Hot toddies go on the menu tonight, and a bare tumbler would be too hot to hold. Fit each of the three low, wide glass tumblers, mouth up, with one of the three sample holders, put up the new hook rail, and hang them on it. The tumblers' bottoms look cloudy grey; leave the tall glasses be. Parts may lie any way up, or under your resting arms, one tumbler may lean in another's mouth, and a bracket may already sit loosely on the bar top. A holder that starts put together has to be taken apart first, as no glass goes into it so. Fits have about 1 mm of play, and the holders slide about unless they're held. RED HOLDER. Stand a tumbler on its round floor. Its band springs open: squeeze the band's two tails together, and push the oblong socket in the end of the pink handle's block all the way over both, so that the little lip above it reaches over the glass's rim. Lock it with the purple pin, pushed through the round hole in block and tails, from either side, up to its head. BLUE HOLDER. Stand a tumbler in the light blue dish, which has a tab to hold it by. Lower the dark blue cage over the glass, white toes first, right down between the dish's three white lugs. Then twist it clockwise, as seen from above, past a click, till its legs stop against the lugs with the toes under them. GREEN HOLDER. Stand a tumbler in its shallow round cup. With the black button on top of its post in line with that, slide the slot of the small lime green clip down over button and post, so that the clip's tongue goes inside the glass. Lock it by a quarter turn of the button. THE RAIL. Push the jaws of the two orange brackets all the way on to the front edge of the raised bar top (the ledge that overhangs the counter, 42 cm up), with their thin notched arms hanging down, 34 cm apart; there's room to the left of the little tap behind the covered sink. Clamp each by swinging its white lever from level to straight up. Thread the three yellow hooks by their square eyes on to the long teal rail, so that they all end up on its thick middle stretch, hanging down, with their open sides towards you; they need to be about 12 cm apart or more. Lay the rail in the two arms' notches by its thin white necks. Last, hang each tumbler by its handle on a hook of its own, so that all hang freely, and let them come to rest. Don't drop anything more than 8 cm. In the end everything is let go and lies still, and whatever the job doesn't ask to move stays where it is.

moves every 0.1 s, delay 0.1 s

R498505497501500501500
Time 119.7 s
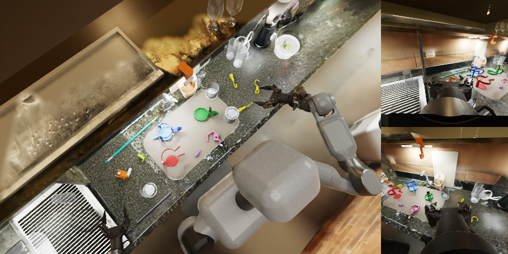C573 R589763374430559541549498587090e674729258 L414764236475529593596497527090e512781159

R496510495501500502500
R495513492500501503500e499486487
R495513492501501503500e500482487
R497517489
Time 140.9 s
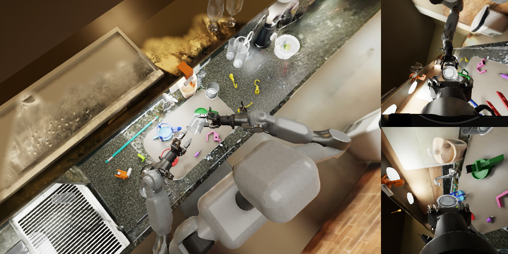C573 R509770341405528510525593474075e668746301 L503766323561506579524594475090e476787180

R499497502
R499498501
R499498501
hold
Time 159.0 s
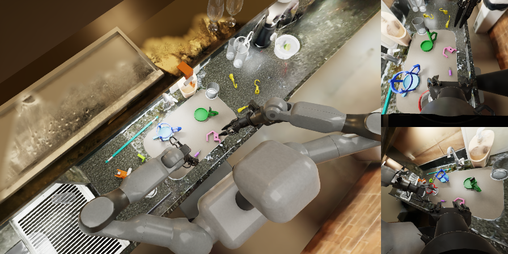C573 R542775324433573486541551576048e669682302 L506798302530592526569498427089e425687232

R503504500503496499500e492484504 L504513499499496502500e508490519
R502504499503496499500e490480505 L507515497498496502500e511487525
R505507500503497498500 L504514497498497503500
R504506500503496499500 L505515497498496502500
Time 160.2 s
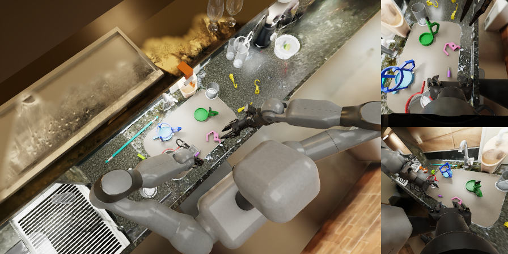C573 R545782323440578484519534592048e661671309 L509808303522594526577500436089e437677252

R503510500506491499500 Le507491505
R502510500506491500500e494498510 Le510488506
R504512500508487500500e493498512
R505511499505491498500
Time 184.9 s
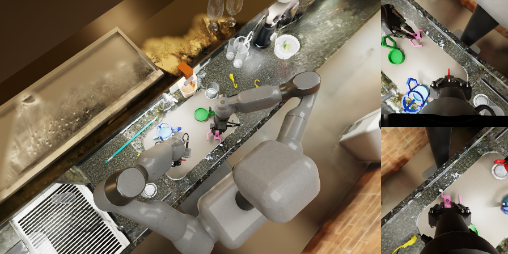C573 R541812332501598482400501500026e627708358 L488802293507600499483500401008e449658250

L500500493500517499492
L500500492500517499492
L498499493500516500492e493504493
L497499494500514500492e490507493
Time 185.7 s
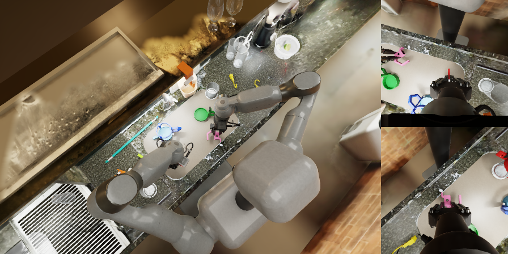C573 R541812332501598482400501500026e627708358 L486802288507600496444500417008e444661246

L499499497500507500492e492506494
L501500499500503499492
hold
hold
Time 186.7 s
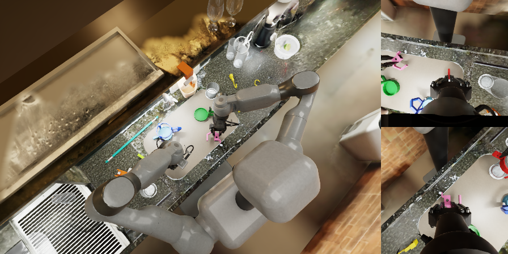C573 R541809329503597474400505507026e624707358 L486802287507600495439500421008e442662244

R495491497495505497490e490488503
R494489494494507497490e490486503
R494489496494508496490
R496492497496505497490
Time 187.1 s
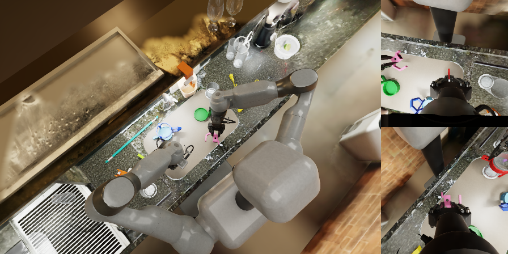C573 R539805326504594465402510516026e621704359 L486802287507600495439500421008e442662244

R496492496495505497490
R495489493493507497490
R494489494493508497490e492487501
R496493496495506497490e492485501
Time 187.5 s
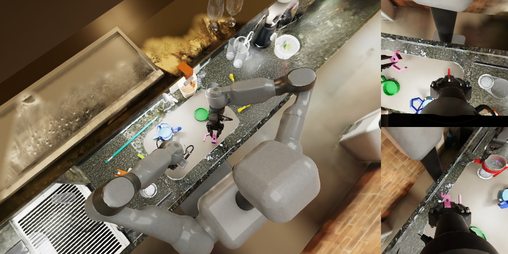C573 R537801322505589455404517523026e619703360 L486802287507600495439500421008e442662244

R498497502
hold
hold
hold
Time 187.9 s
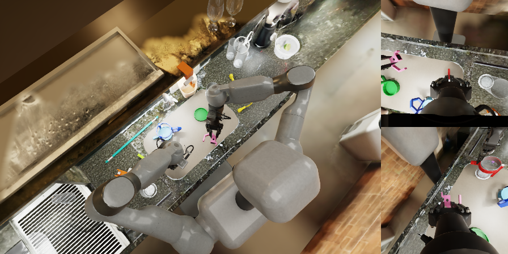C573 R536800323505589455405518525026e617701360 L486802287507600495439500421008e442662244

hold
R500500497499500500490e501501500
R499501488496502500490e501503500
R497502476491504500490e500507501
R497502465487506499490e499511502
R495500457483508499490e498514502
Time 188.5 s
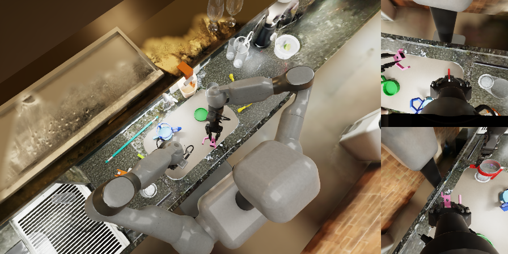C573 R535800314503583445406522528026e617703361 L486802287507600495439500421008e442662244

R492497451479510498490e498517502
R491495447477512497490e497520502
R487492447476514495490e498522502
R485488448474516494490e498524501
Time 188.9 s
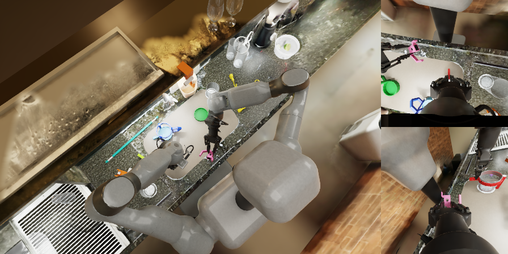C573 R530797293493561421413535535026e616710361 L486802287507600495439500421008e442662244

R481487452473518492490e499526500
R479487459473519490490e499527499
R477488466473520488490e501528498
R475490474473521487490e502527497
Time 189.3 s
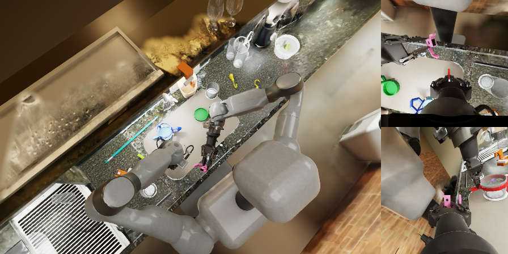C573 R520790276473529408431561539026e616720361 L486802287507600495439500421008e442662244

R475494481474521485490e503527496
R477500487476520483490e504526495
R479506492477519483490e505525494
R481511496478518483490e505524493
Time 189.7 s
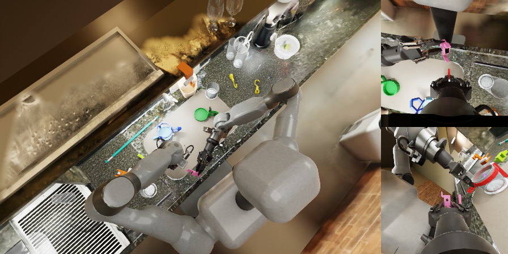C573 R508788271449506414459586530026e617729359 L486802287507600495439500421008e442662244

R485515498480517482490e506522493
R488518499482515483490e506519493
R492519500484513484490e506517493
R495519500487510486490e506514493
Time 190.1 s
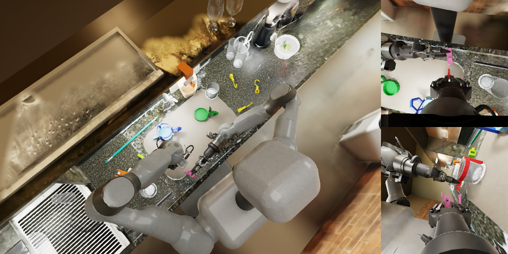C573 R502795272431499427487599511026e619737357 L486802287507600495439500421008e442662244

R498516500489508489490e505511494
R499513500492506492490e504508496
R500509499496503495490e502505497
R500503500e501502499
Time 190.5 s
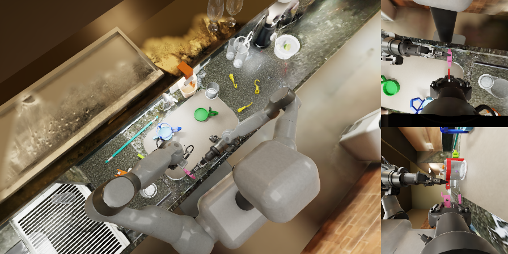C573 R501800272425501433501600500026e620741355 L486802287507600495439500421008e442662244

hold
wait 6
R500500500499500500490
R500499501497500500490
R498500502
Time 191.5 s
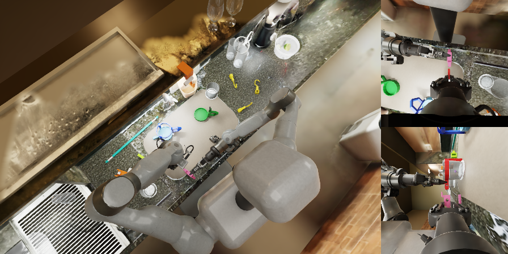C573 R501800272425499433501600498026e620741355 L486802287507600495439500421008e442662244

R496501503
R495500503
R495499504
R495499504
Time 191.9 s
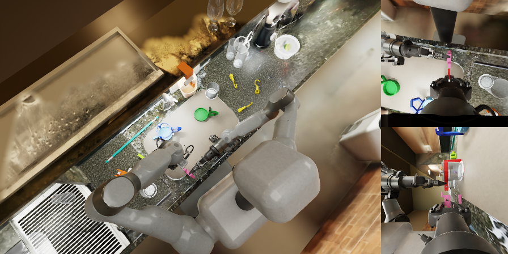C573 R500800273425499434501600497026e619742355 L486802287507600495439500421008e442662244

R494499504
R495499503
R496499503
R496500503
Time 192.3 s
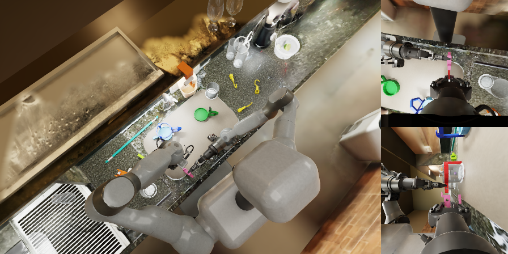C573 R498800274425499434501600497026e618742355 L486802287507600495439500421008e442662244

R496500503
R495499503
R495499504
R495499504
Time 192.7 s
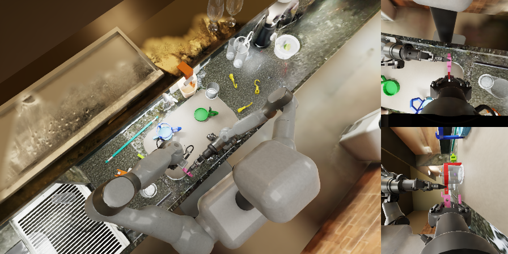C573 R497800276425499434501600497026e618742356 L486802287507600495439500421008e442662244

R495499504
R495499503
R495499503
R497500502
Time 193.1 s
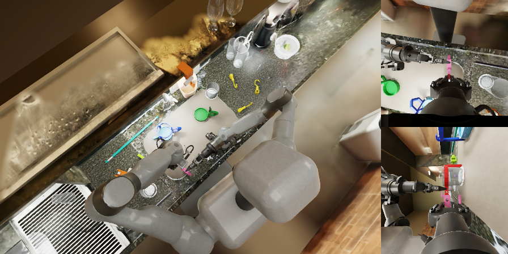C573 R496800277425499433501600497026e617742356 L486802287507600495439500421008e442662244

R498500502
R498500501
R498500501
R499499501
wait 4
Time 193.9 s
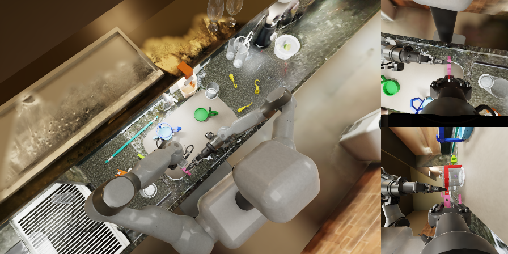C573 R495800277425499433501600497026e616742356 L486802287507600495439500421008e442662244

hold
L500500499500500500526
L500500499500500500526
L500500500500500500521
L499500499500500501506
hold
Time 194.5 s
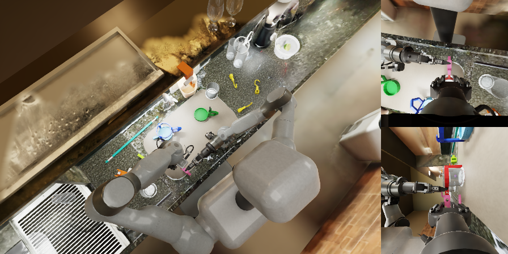C573 R495800277425499433501600498026e616742356 L486802287507600495439500420033e442662244

hold
hold
L496485503
L492470506
L481477517502500502500
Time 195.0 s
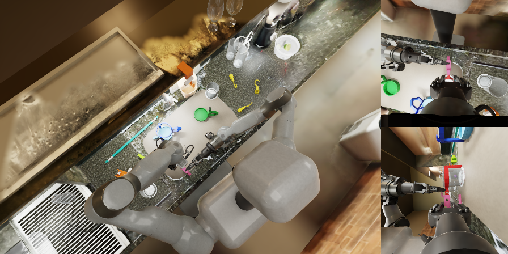C573 R495800277425499433501600498026e616742356 L485796287507600494439499421033e442661242

L472491524503500503500e492505491
L472498521502499503500e490511495
L474499522502499502500
L474499521502500502500
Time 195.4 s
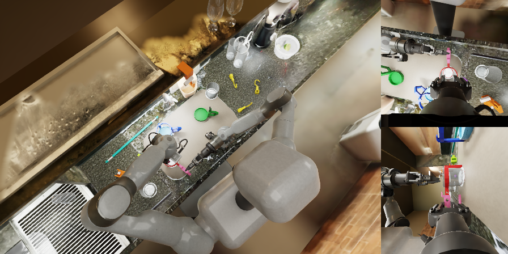C573 R495800277425499433501600498026e616742356 L475794295503600497438500421033e441660238

L475499519502499503500
L483499513
L490507507e493511502
L493513504e491514504
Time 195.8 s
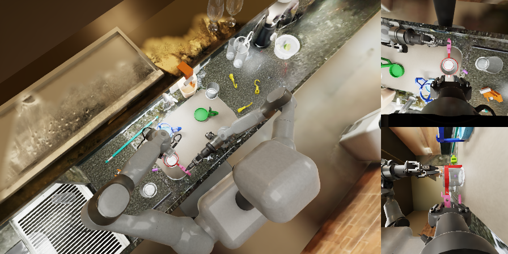C573 R495800277425499433501600498026e616742356 L468794301500600499438499421033e440662239

L496513502
L496510504
L496509503
L497507502
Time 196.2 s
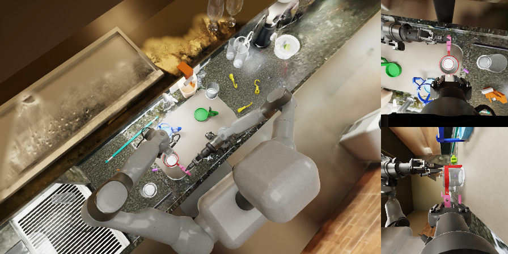C573 R495800277425499433501600498026e616742356 L466799302500600499439499421033e438666241

L497506502
L497505502
L498505502501500501500
L498505502
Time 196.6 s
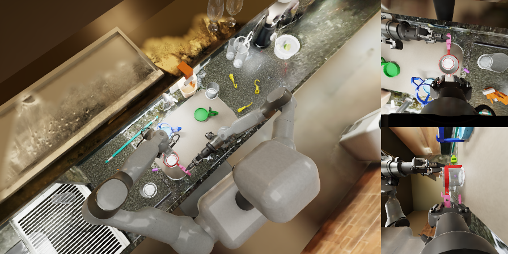C573 R495800277425499433501600498026e616742356 L465800303500600500439500421033e437667242

L499505500
L499504500
L499502500
hold
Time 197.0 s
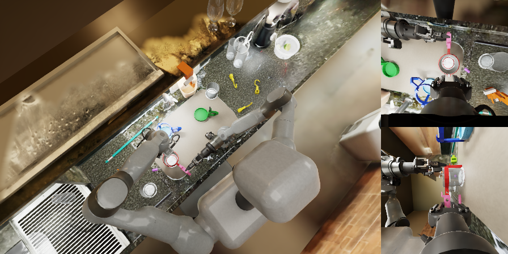C573 R495800277425499433501600498026e616742356 L465802303499600500439499421033e437668243

hold
hold
L500500501500499500467
L500500501500500500467
L500500500500500500478
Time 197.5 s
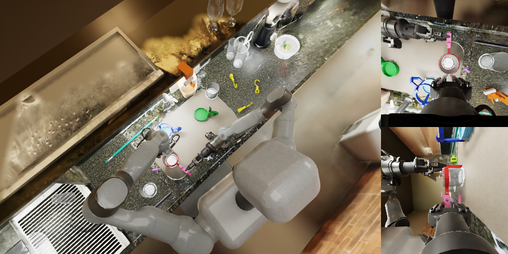C573 R495800277425499434501600498026e616742356 L465802303499600500439500421016e437668243

L499500500500500500485
L500500500500500500485
L500500500500500500485
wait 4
R497500503
R494500505
R493501505
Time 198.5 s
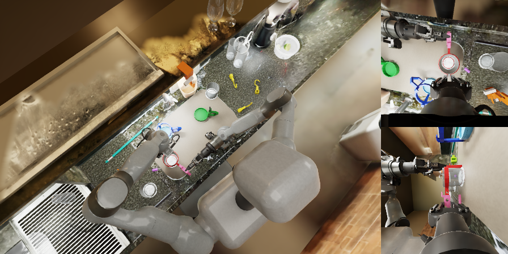C573 R495800277426499433501600497026e616742356 L465802303499600500439500421016e437668243

R493501506
R493500506
R493500506
R494500505
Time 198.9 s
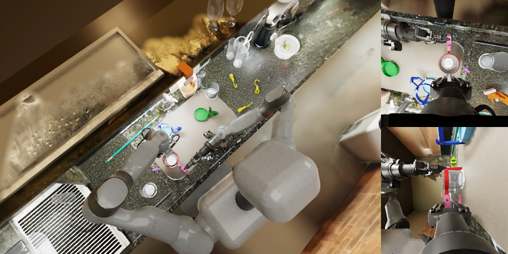C573 R492800279426499433501600497026e614742356 L465802303499600500439500421016e437668243

R494500505
R494500505
R494501505
R495501505
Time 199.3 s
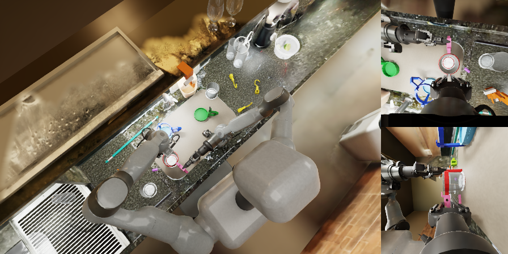C573 R491800280425499433501600497026e613743357 L465802303499600500439500421016e437668243

R495500504
R495500504
R495500505
R494501505
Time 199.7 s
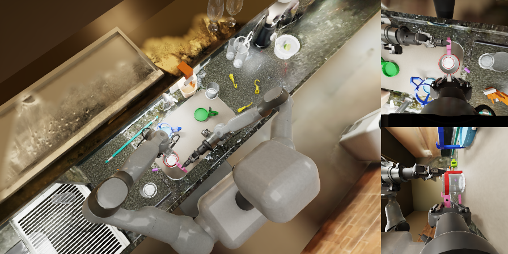C573 R490800281426499433501600497026e612743357 L465802303499600500439500421016e437668243

R494501505
R495500504
R497500503
R497500503
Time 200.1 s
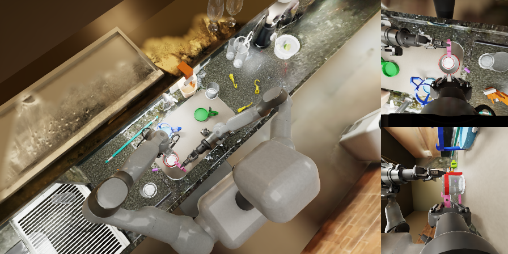C573 R489800282426499433501600497026e612743357 L465802303499600500439500421016e437668243

R497500503
R498500503
R498500502
R498500502
R498500502
R499500502
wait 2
L501500500500500500514
L501500500500500500514
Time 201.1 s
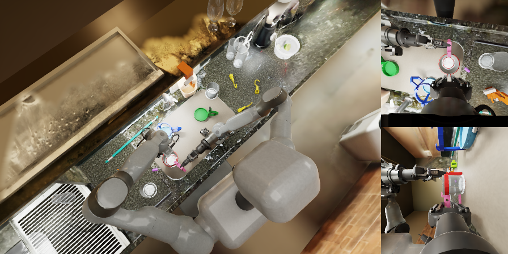C573 R488800282426499433501600497026e611743357 L465802303499600500439500421017e437668243

L501500500500500500512
hold
hold
hold
